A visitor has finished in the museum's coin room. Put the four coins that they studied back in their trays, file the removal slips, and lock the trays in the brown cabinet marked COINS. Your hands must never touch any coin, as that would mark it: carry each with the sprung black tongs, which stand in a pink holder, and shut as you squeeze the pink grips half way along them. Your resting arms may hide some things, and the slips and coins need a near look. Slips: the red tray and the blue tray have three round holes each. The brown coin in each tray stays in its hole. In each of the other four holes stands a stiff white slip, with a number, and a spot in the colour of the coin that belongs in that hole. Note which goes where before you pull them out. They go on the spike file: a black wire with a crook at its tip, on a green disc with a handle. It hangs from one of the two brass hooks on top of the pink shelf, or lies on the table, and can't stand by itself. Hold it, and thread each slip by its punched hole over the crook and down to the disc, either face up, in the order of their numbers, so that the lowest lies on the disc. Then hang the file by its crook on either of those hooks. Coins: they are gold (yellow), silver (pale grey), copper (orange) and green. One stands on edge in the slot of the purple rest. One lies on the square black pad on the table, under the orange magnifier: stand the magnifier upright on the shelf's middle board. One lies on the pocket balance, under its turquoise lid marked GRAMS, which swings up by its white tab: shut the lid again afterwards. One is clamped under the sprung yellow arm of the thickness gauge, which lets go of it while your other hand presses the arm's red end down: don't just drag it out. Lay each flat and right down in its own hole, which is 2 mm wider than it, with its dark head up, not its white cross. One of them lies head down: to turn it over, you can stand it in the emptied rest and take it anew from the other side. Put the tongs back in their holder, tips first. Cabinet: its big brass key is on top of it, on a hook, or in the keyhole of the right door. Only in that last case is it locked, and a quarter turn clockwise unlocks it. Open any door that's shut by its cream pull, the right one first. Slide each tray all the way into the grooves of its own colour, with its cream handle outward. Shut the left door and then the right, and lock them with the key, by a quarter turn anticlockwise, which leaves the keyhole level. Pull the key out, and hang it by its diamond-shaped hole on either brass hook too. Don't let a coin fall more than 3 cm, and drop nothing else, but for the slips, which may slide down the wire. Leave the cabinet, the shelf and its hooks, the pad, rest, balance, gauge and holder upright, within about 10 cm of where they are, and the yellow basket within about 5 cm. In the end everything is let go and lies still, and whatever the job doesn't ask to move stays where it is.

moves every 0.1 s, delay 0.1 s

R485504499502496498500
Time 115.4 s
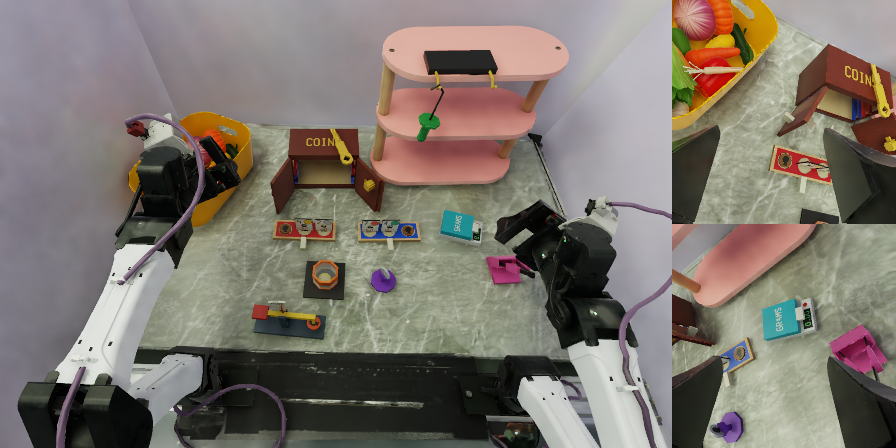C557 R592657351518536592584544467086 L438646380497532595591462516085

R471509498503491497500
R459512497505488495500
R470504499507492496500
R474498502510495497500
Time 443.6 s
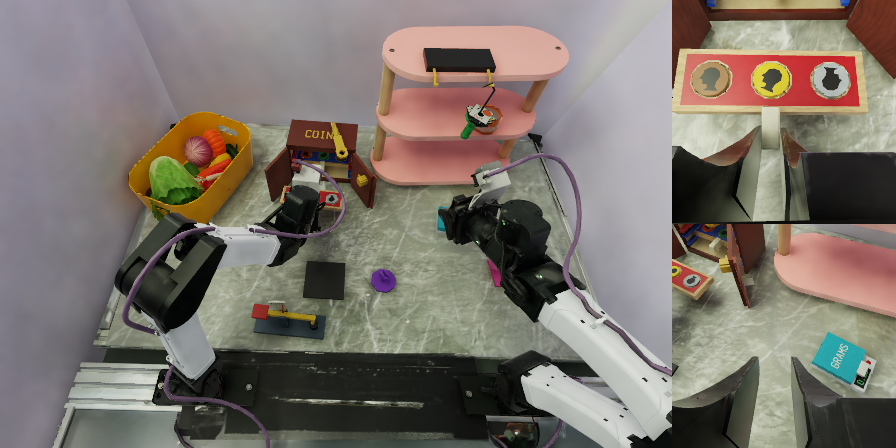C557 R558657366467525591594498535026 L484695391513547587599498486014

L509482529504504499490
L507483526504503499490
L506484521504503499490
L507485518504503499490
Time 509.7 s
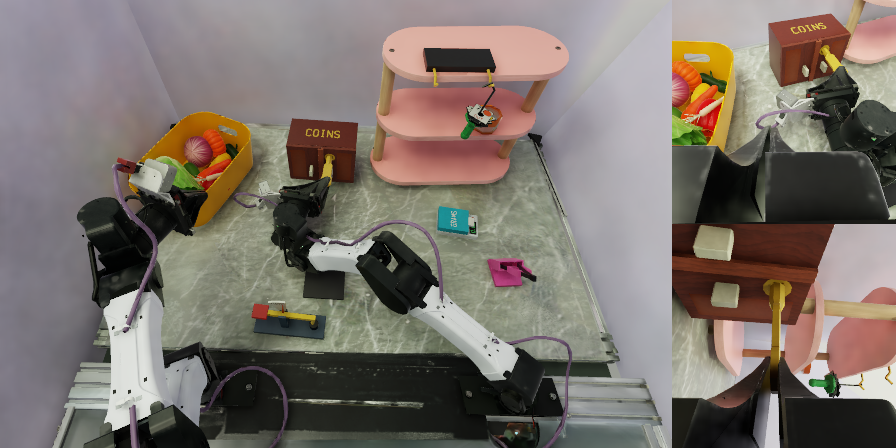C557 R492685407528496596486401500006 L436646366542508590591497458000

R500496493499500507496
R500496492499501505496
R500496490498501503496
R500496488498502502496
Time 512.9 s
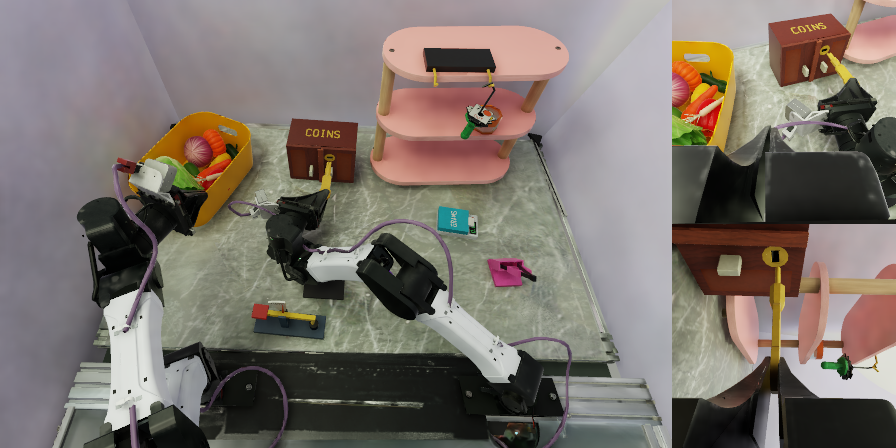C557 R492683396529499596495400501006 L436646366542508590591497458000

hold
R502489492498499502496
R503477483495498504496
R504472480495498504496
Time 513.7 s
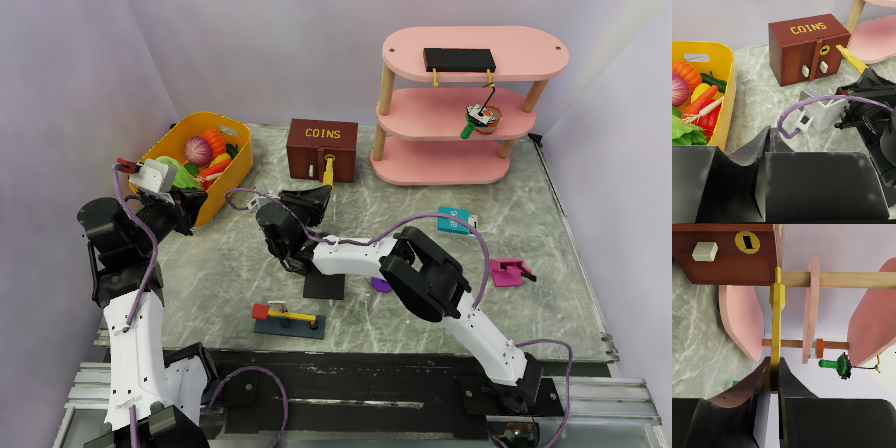C557 R494670390522511597508401510006 L436646366542508590591497458000

R516493487478491514496
R516497486476491514496
R518496488476491514496 L515500500506502505514
R519493489476491514496 L530501501513504510509
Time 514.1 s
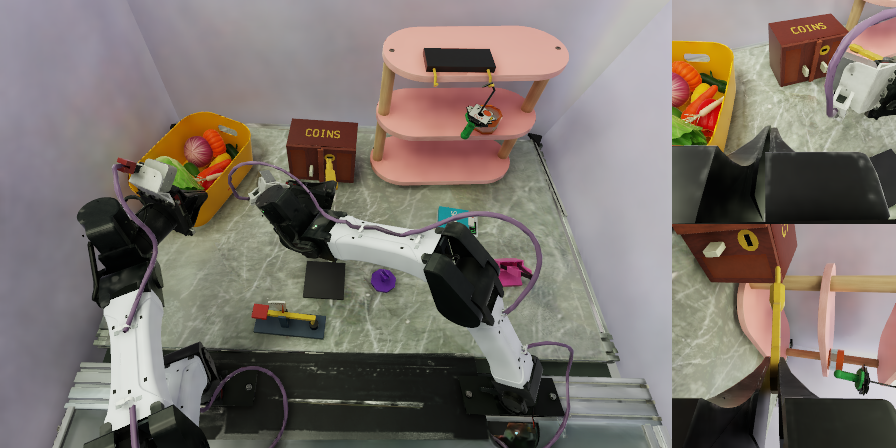C557 R497664386509532594522407530006 L437646366542508590591498458001

R519489489477492515496 L542502500518505515514
R517487488478491515496 L543500502522504517500
R515486487478491515496 L537495505525501518512
R513485487478490516496 L534494507526499518509
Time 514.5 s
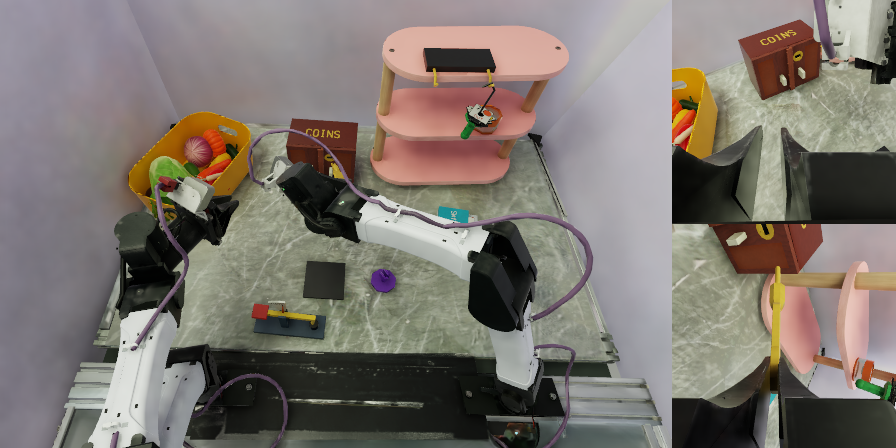C557 R503658383495550586533419549006 L454648363553499585583516447017

R512483487478490516496 L533494507527498518514
R510479488479490517496 L532491507528497518508
R508474488480490518496 L532491508528497518513
R507470488481490519496 L532490508529497518508
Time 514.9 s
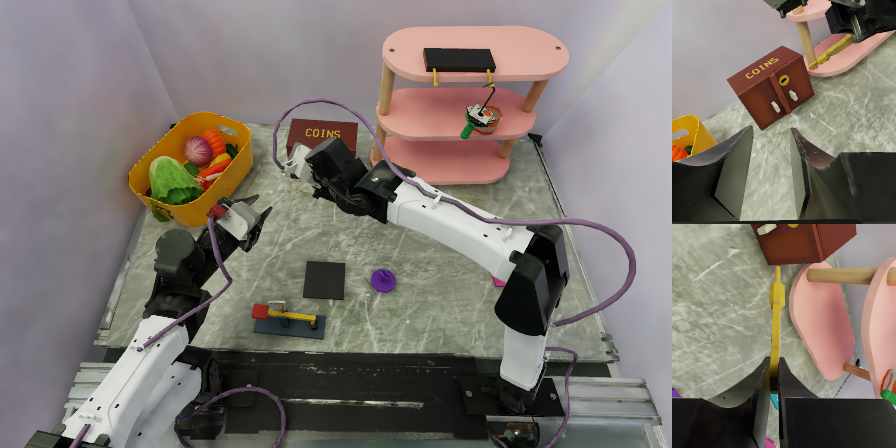C557 R509655380481566573540437567006 L469649363561489579575541448032

R507469487481489519496 L533491507529497518514
R507469486480489520496 L534489505530498517508
R507470485480489519496 L535485503531499516513
R506470484480488519496 L535481502532499515508
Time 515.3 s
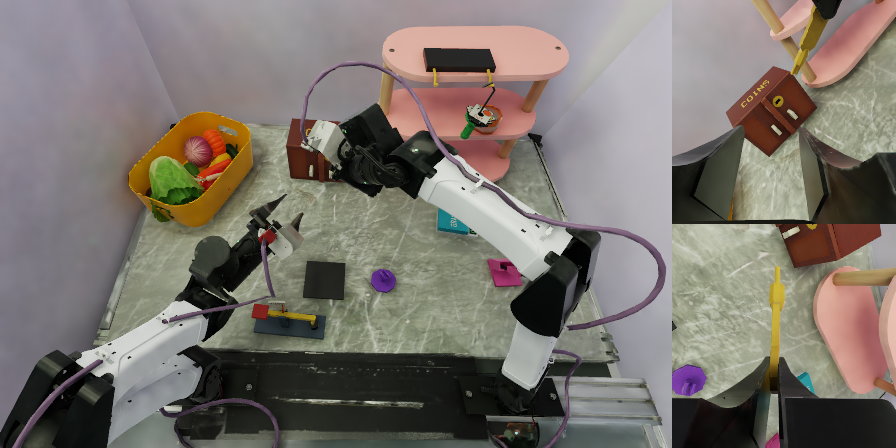C557 R513647378464573559545458579006 L484652364567485572563563455047

R506471483481488519496 L535481503531500514513
R504473483482488518496 L532480503529500512508
R502477484485490515496 L525476504525499509506
R500478486488491514496 L520468508520498503500
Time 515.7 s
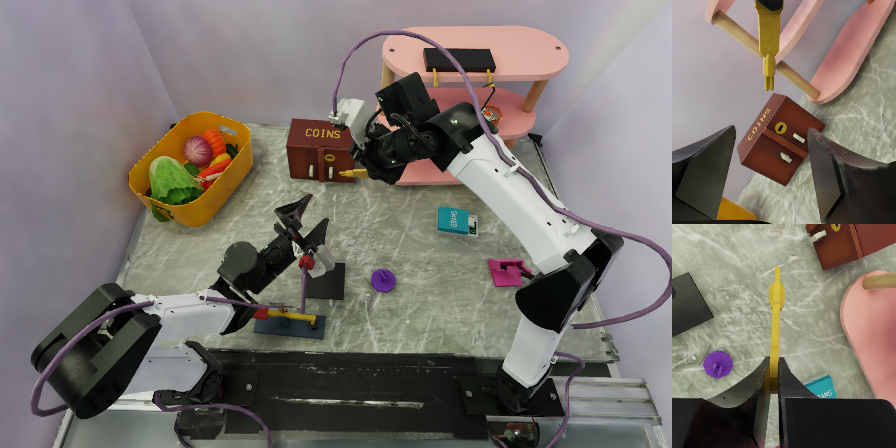C557 R517642376451575545545477587006 L494656363573483566551579465059

R499482487489491512496 L516463511516498499500
R499485490490492511496 L513468513512498498500
R499486494492493509496 L511477513508498498500
R497490496493494508496 L510483511505498499500
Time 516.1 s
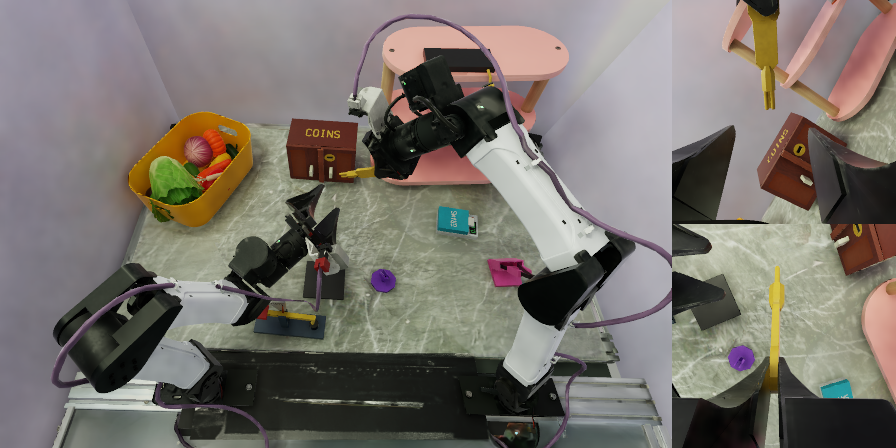C557 R519636372440572535542491590006 L500649366573476563549584475060

R495495498494494506496 L508486508504499499500
R494501501496495504496 L507486507504499498500
R493504504497496502496 L508488508503499499500
R493504506498497502496 L508489508502499499500
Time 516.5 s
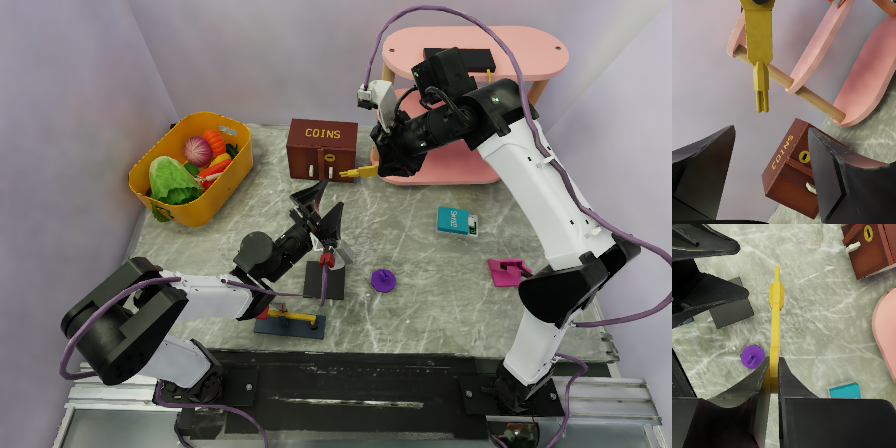C557 R519634370436571530540497592006 L501648368573475563549584476060

R493504507499497501496 L508487508503499499500
R494503507500497502496 L508489507
R495503507 L507493506
R497502504 L505494505
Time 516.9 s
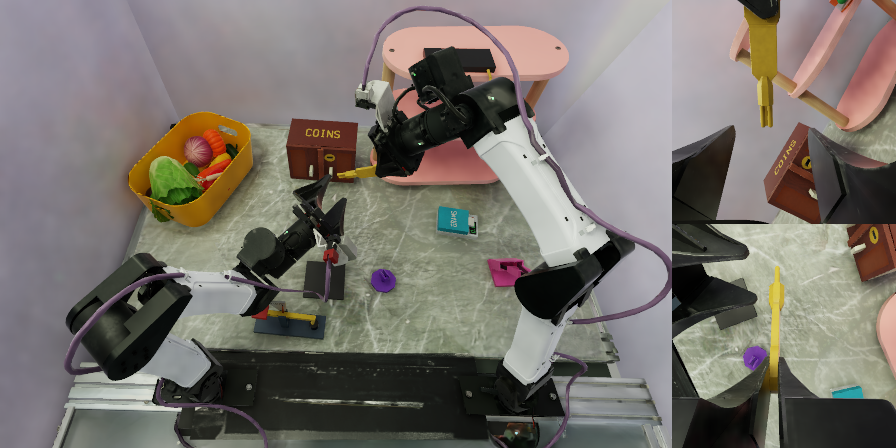C557 R518635370435571528539499592006 L503647369573474563550584477060

R498500504 L504494504
R497499503 L503493504
R498499503 L503493504
R498499503 L503493504
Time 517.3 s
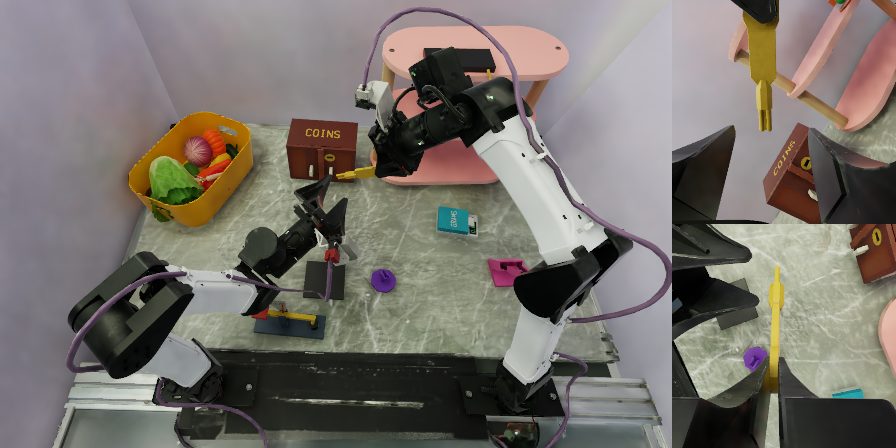C557 R518635371435571527538499593006 L503646369573473563550584478060

R499498502 L503494504
R499499502 L502498502
L501502501
L500503501
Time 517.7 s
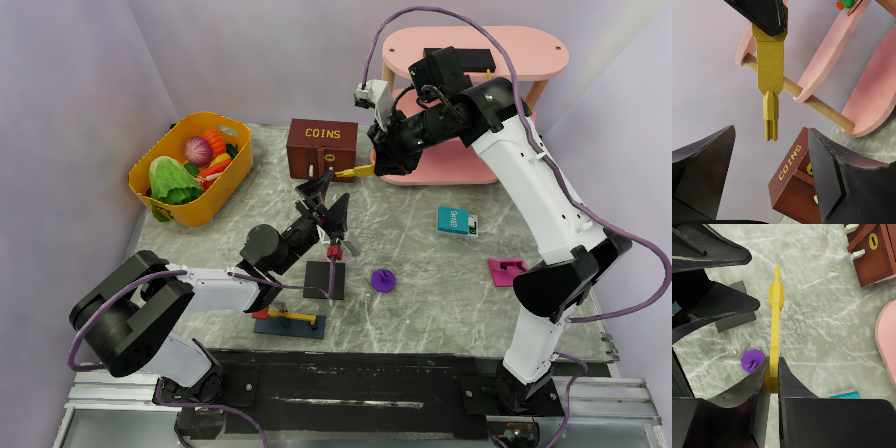C557 R518635372434570528537498593006 L504644370572472563551584480060

L500503500
L500502500
hold
hold
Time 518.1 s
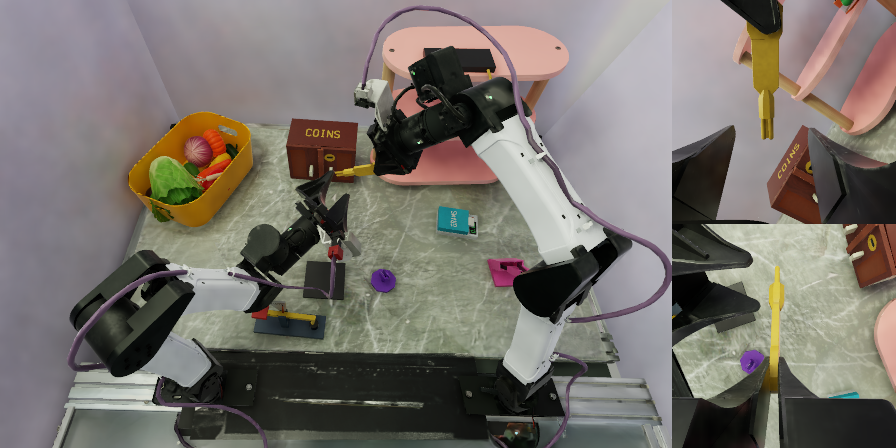C557 R518635372434570528537498593006 L504645370573473563550584479060

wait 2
L502498503
L504497505
L507495509500499499490
L509494511500499499490
L507496508499499500493
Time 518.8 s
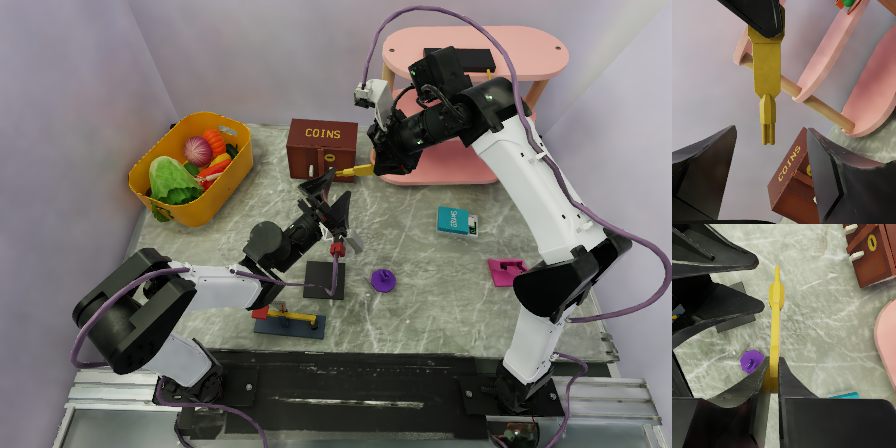C557 R518635372434570528537498593006 L506644372572472563551584479051

L506497507499499500494
L504497507499499500494
L505496507500499500495
L505497508500499500493
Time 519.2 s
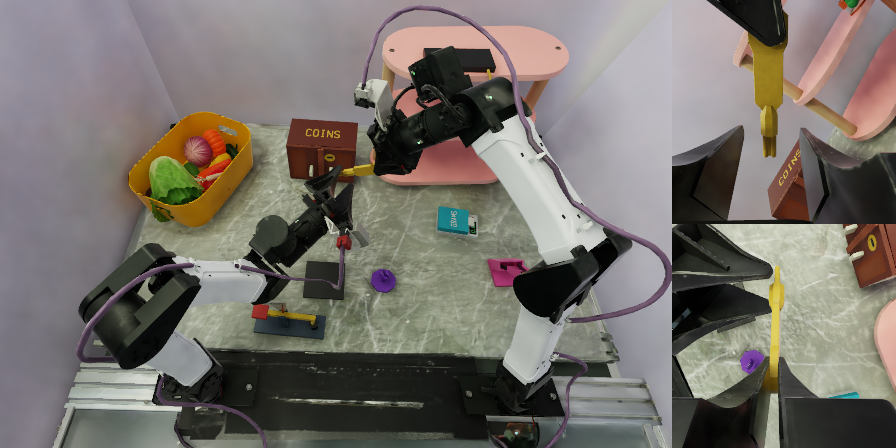C557 R518635372434570528537498593006 L507642374572472564551584479045

L505498507500499500494
L505498506500500500491
L504498505500500500495
L503498503
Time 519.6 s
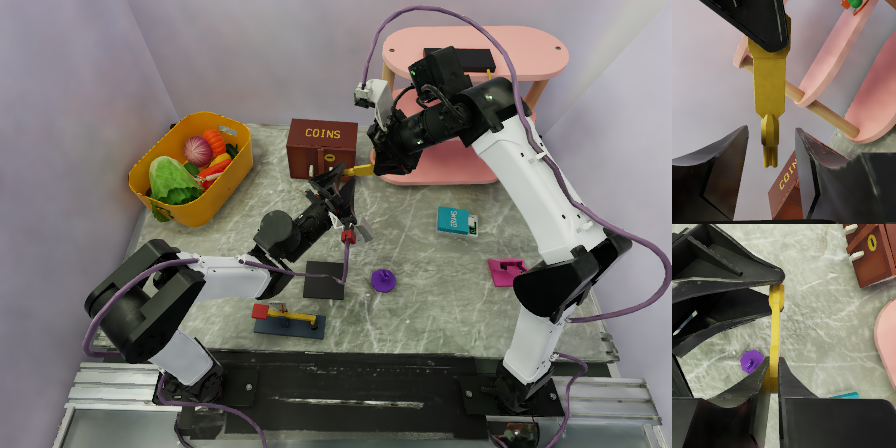C557 R518635372434570528537498593006 L509642376571472564551584480035

L502499502
hold
hold
hold
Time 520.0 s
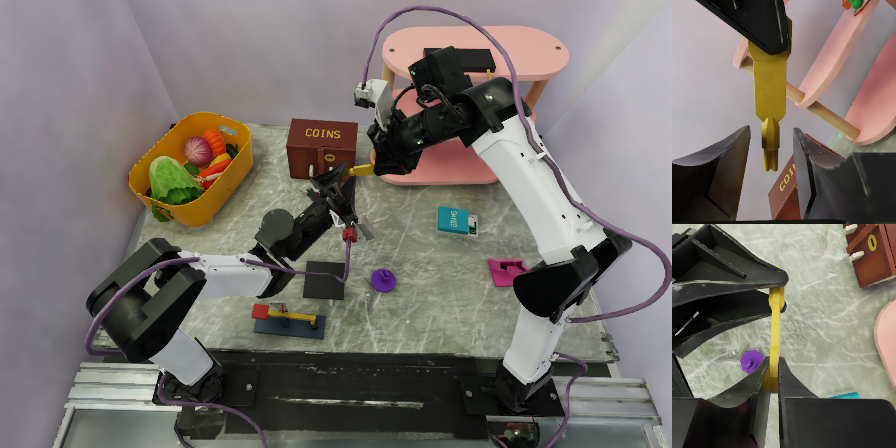C557 R518635372434570528537498593006 L509642376571472565551584479035

hold
hold
hold
hold
L500500500500500500466
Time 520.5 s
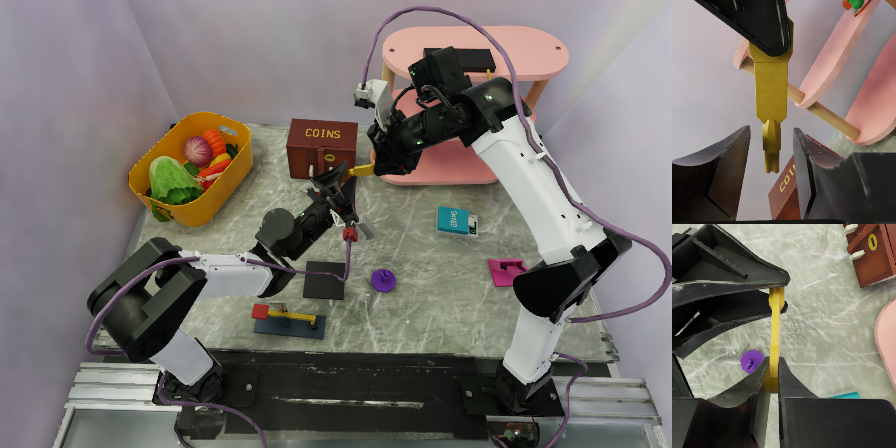C557 R518635372434570528537498593006 L509642376571472564551584480035

L500500500500500500466
L500499500500500500478
L500499500500500500488
L500499500500500500488
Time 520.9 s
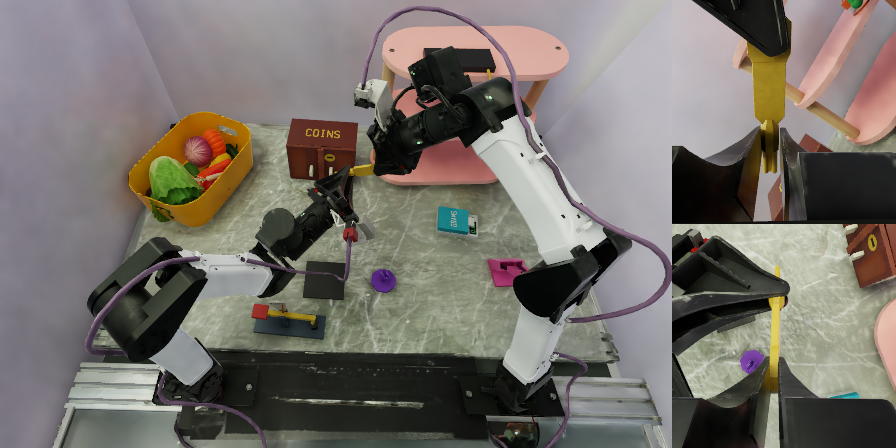C557 R518635372434570528537498593006 L509642377571473565551584479013

L500499500500500500488
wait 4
R501500499499500500535
R501500499499500500535
R501500499500500500530
L500498499
L499498499
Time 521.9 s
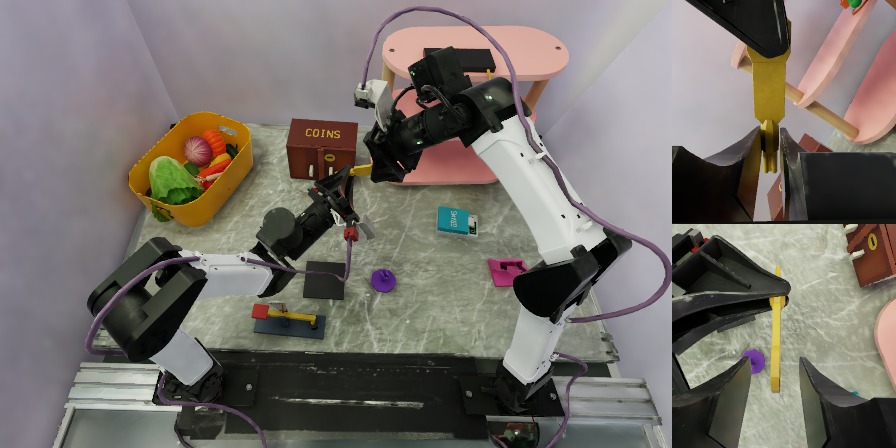C557 R518635372434570528537498593040 L509642377571473565550584479013

L499498499
R500498500 L499498499
R508492497 L499498499
R516485494 L499498499
R530483489500503500500
R540479486502504501500
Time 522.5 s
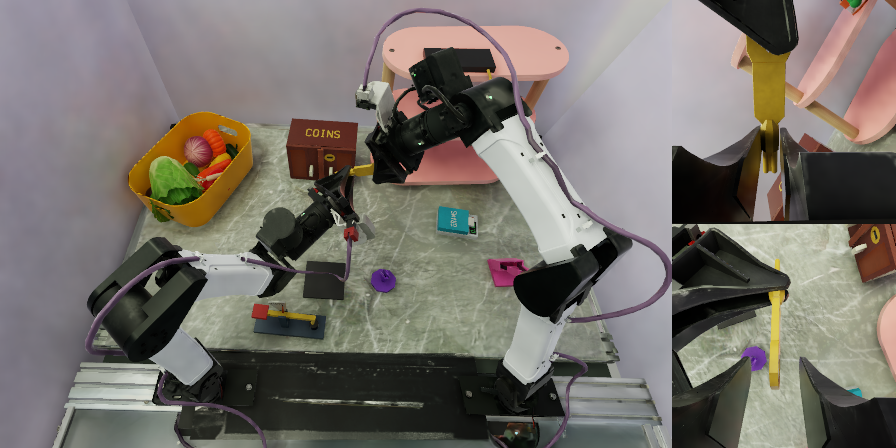C557 R521636371436572527539500592040 L509642377571473565550584479013

R543476483504504503500
R544485481506509504500
R542496484506513505500
R528502492506511504500
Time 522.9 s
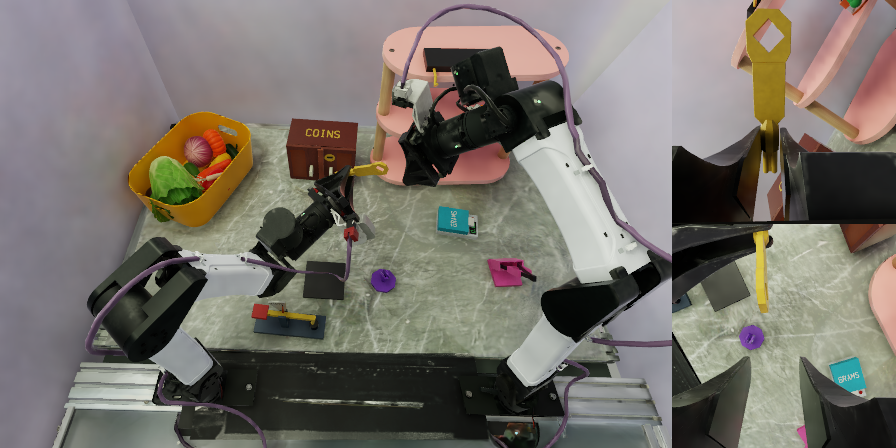C557 R536633364439572534548499588040 L509642377571473565550584479014

R527500502509515506500 L509495502497497493490
R528500509511518506500 L518492506493495487490
R525503509508517505500 L519491507492495487490
R529498508510519505500 L521495512489493484490
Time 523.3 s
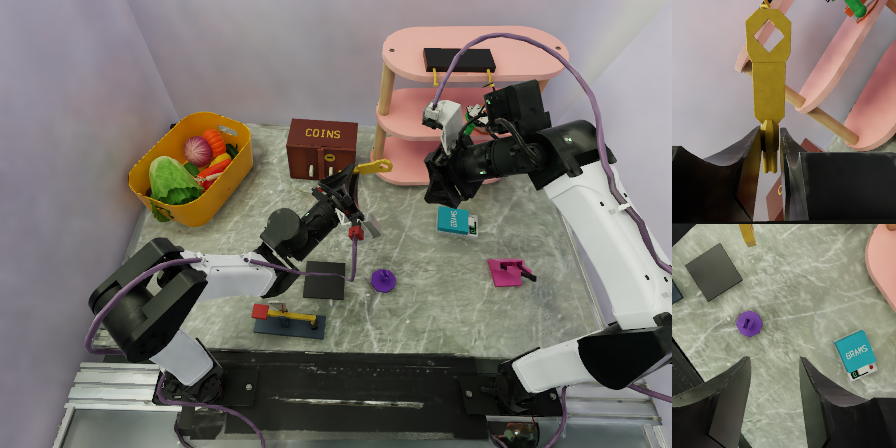C557 R546638360444569545561497579040 L514637375569468566557579479014

R530496508512520506500 L519502516486491483490
R526500507509517505500 L517507515486492485490
R531500506509519505500 L520507515485492484490
R532498508511520505500 L519507517484491483490
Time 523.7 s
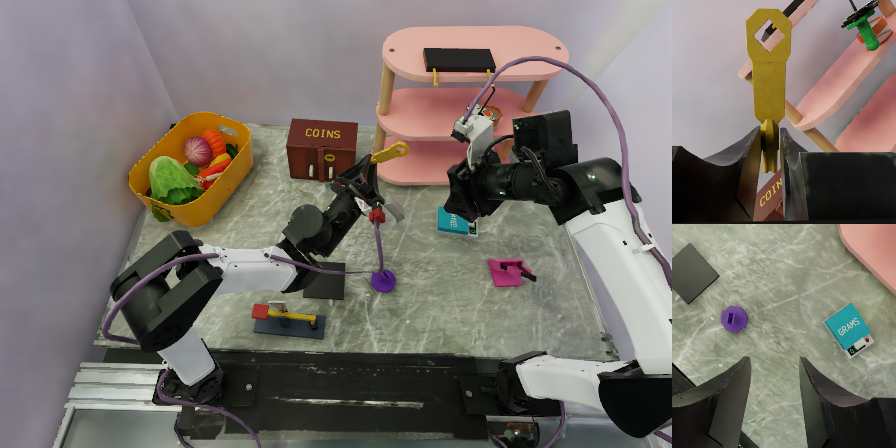C557 R555639358450564558573494568040 L520634378560465572569568476014

R528502508509517504500 L517508516486493486490
R532501506509519505500 L521509515485493485490
R534499507510520505500 L522512515484492484490
R529501508508517504500 L521512514486493487490
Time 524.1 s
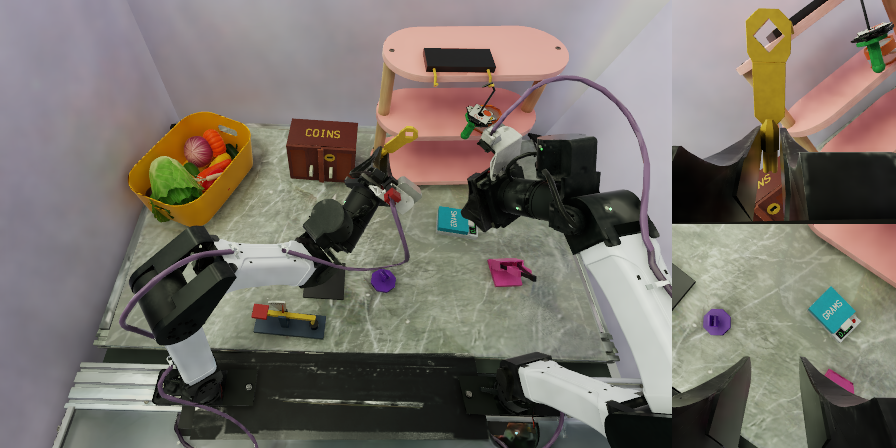C557 R566643356461560570584493553040 L525630381548464580581553475014

R532501506509518504500 L524511513485493486490
R534500506510519504500 L523513514484493485490
R530502506508517504500 L520513513486494487490
R533501504509519504500 L524513513486494486490
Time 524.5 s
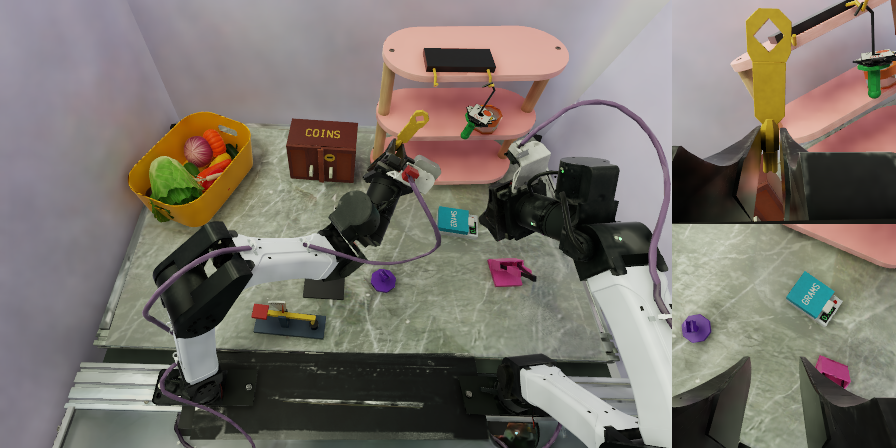C557 R577647354473556578593494536040 L532626383537465586590536476014

R534500505510519504500 L525516513484493486490
R530502506508517503500 L523516513486494488490
R534501504509518503500 L526516512485494488490
R536500505510519503500 L526517512484494487490
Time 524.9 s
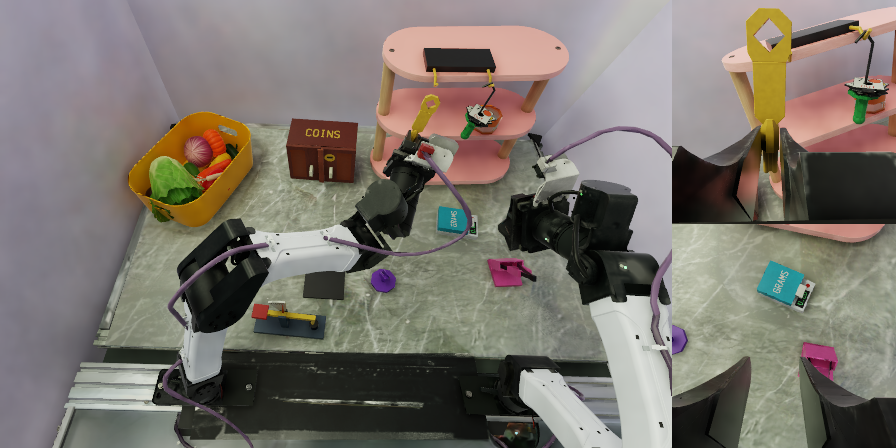C557 R585649352484552584597494522040 L537624385528468590595521478013

R532501505508516503500 L524518512486494489490
R534501503509517503500 L524521515486495490490
R532499505509516503500 L522525518487495492490
R531501504508515503500 L522525520488496493490
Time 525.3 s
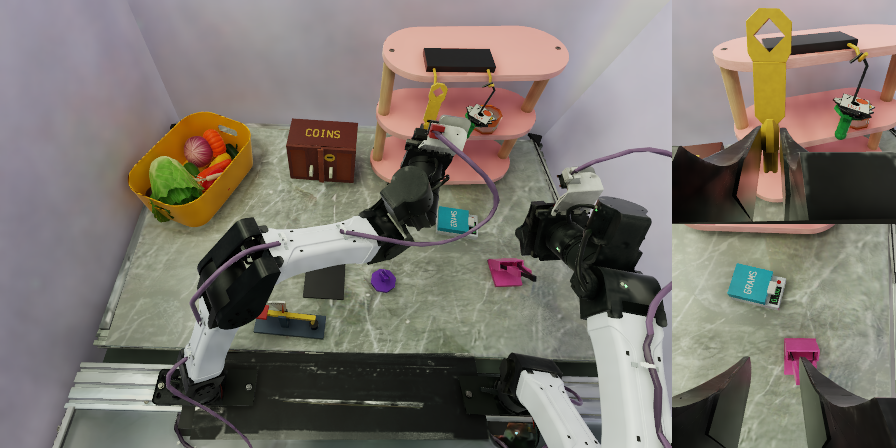C557 R596653350501548588600496501040 L543621388518474595598503482013

R521496505507510502500 L517528522490497497490
R509492508507504501500 L511531522492498501490
R502491509506501500500 L506530522494499503490
R501492508505500500500 L505528522495500503490
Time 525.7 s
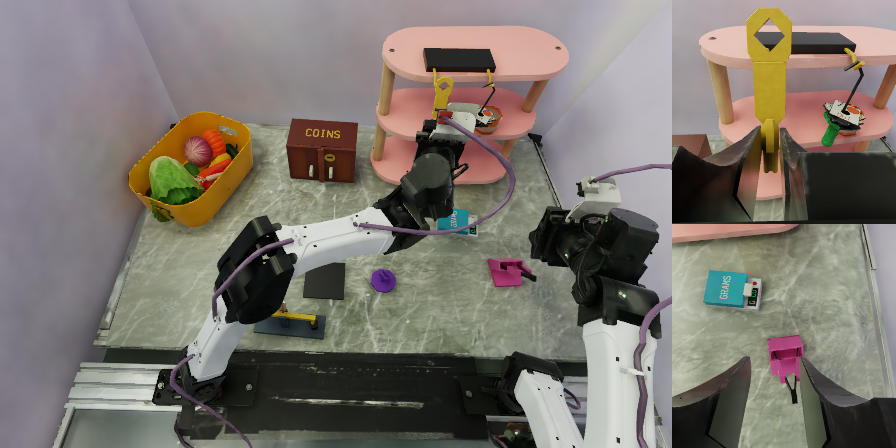C557 R601654349508545589600498492040 L548623391515478596599496484013

R501492507504500500500 L503526522496500503490
R501493507504500500500 L504522520497500503490
R500494506503500500500 L506521517497501503490
R500495505 L508521516497502503490
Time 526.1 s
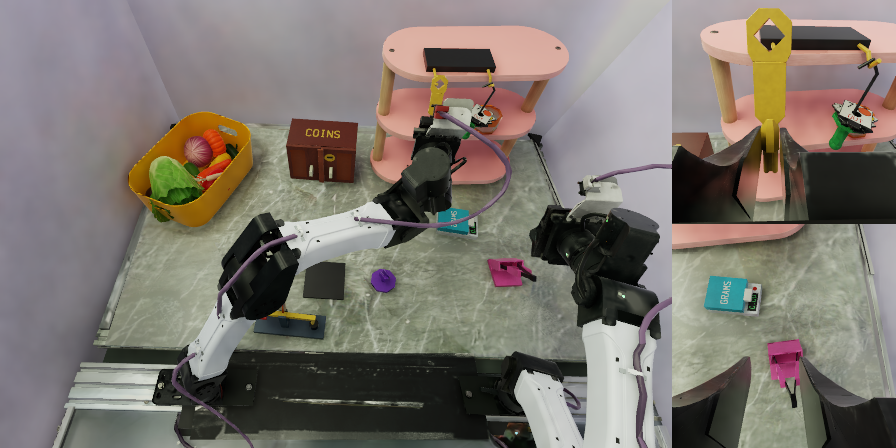C557 R602652350509542590600497492040 L546624395512479597599496487013

R500498503 L508521514497502503490
L508521514498503503490
L508521514498503504490
L508521513498503504490
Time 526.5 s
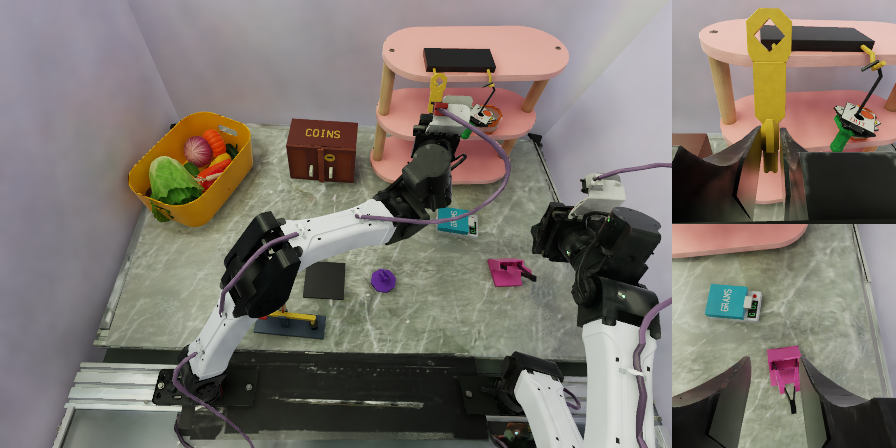C557 R602651350509541591600497492040 L546625397512480597599496487013

L508520512498502504490
L508519511498502503490
L508519510497502503490
L507519509497502504490
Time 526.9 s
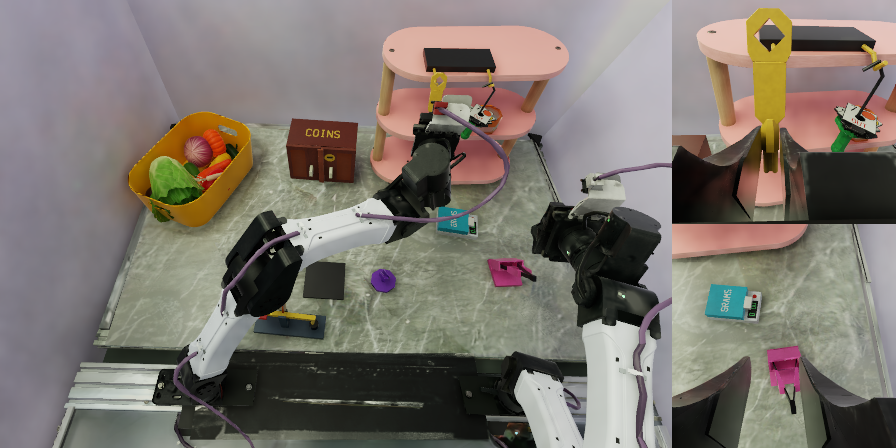C557 R602651350509541591600497492040 L547625398512479597599496486014

L507519509497502504490
L506519508498502504490
L505514505498502502490
L503506502
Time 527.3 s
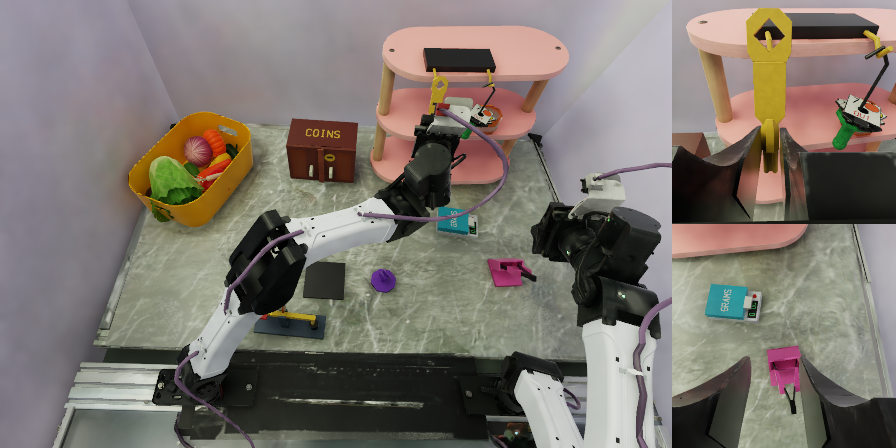C557 R602651350509541591600497492040 L548630400515482597599499485013

hold
L499496498
L498496498
L498496499
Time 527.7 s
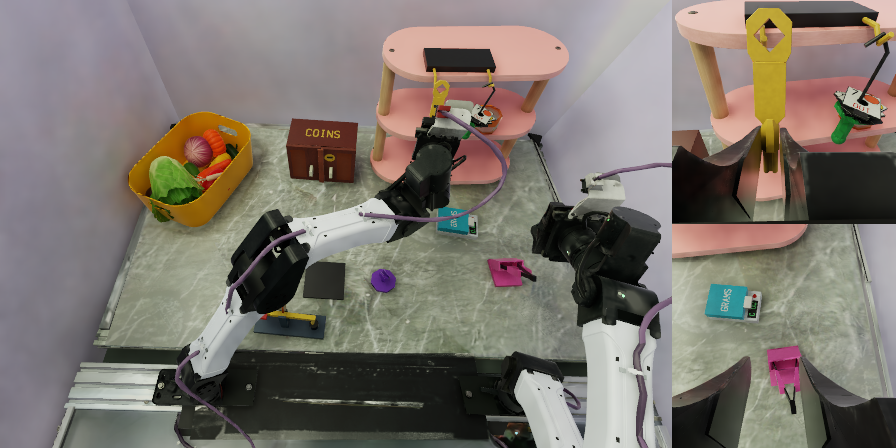C557 R602652350509541591600498492040 L549631401516483597599499484013

L498496499
L498496499
L498496499
L498496499
L498496499
L498496499
L498498501
L498500503
L498501505
L498502507
L499503509
L500503510
L501503509
L503504509
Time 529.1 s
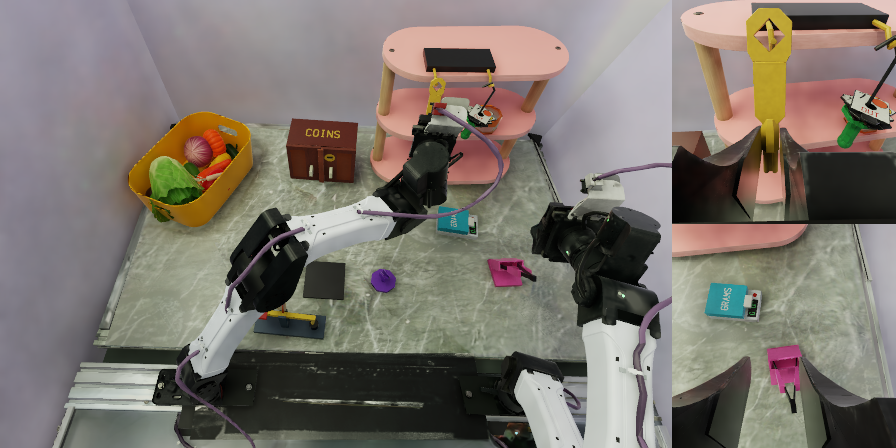C557 R602652350509541591600498492040 L547631403514483597599498485013

L504505509
L505506508
L505509508
L506511507
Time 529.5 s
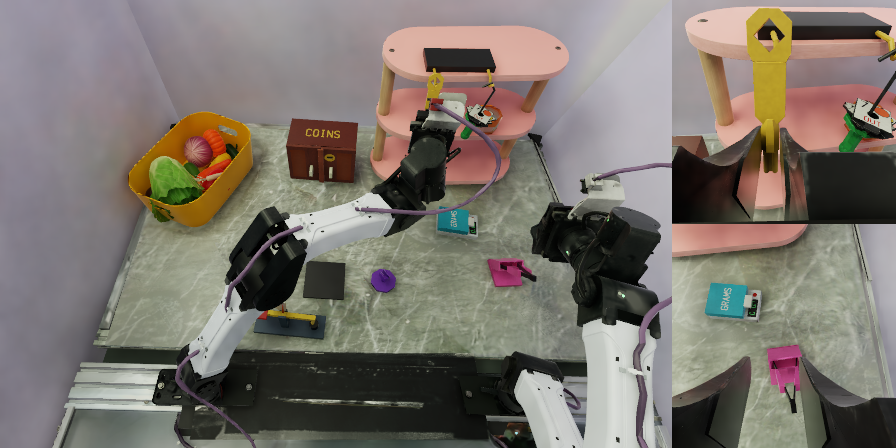C557 R602652350509541591600498492040 L547629404514482597599497485013

L506511507
L506511506
L506510505
L506510505
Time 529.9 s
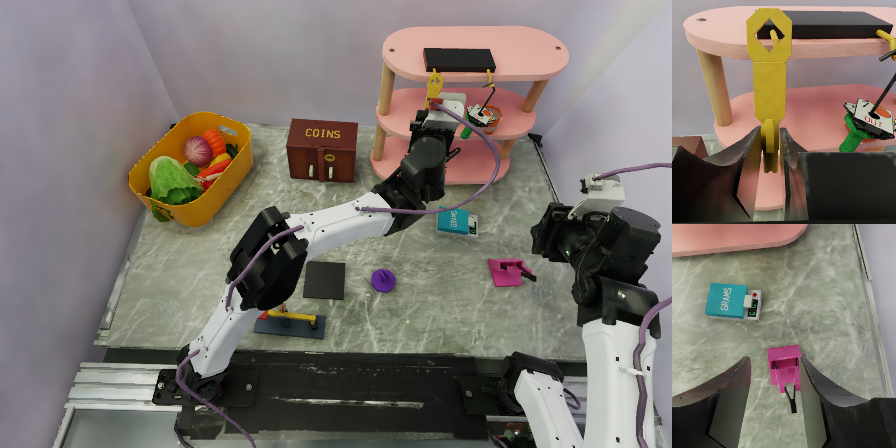C557 R602652350509541591600498492040 L547630404514482597599497485013

L506510505
L505510504
L503507503
L501502501
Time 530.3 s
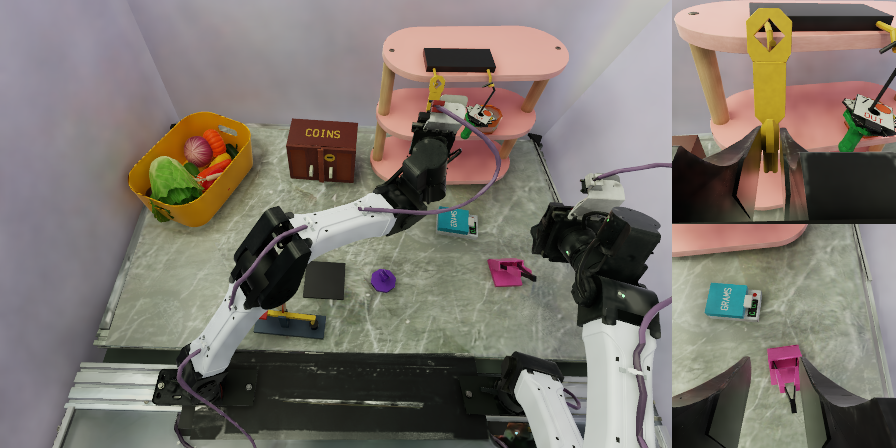C557 R602652350509541591600498492040 L548633405515482597599498484013

L499498500
L499497499
L499498499
L499498500
L499498500
L499498499
hold
L499498499
hold
L499500501
L499502502
L500503504
L500504505
L501505505
